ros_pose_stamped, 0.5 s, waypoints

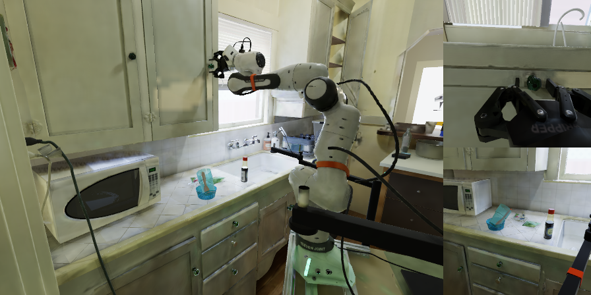R 585 -387 721, 91 -42 0, 0 -1 -100, 57. Camera 48 813 581, 36 -90 -24, -93 -37 0
pose: {position: {x: 0.5846, y: -0.3870, z: 0.7214}, orientation: {x: -0.382, y: 0.594, z: -0.599, w: 0.378}}
gripper: {position: 0.0565}

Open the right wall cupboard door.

pose: {position: {x: 0.5818, y: -0.3895, z: 0.7204}, orientation: {x: -0.378, y: 0.598, z: -0.597, w: 0.379}}
gripper: {position: 0.0000}
